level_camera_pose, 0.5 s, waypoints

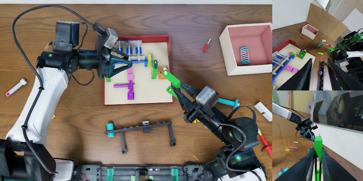R 112 569 207, -72 -11 68, 69 -18 70, 16. L -26 624 308, 94 32 13, 27 -48 -83, 37. Camera 900, 0 95 32, 100 0 0
R528642302428489568569482570016 L494656327594532513527452417037

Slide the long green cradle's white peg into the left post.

R522637294410478538540421547000 L497646325595532504532407482038
